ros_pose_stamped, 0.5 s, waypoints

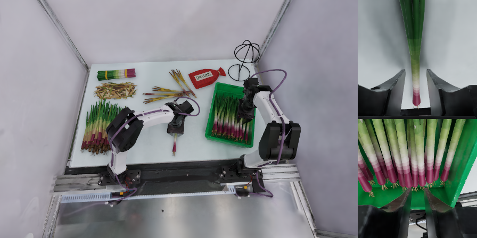R 242 -319 105, 11 -4 -99, -29 -96 0, 19. L 222 20 22, 18 -2 -98, -13 -99 0, 34. Camera -169 13 963, 45 -1 -89, -5 -100 -1
right_pose: {position: {x: 0.2418, y: -0.3195, z: 0.1053}, orientation: {x: 0.987, y: -0.147, z: 0.058, w: 0.009}}
right_gripper: {position: 0.0195}
left_pose: {position: {x: 0.2222, y: 0.0195, z: 0.0222}, orientation: {x: 0.994, y: -0.065, z: 0.090, w: 0.004}}
left_gripper: {position: 0.0339}

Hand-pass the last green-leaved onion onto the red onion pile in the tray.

right_gripper: {position: 0.0194}
left_pose: {position: {x: 0.2210, y: 0.0204, z: 0.0147}, orientation: {x: 0.994, y: -0.066, z: 0.084, w: 0.001}}
left_gripper: {position: 0.0336}
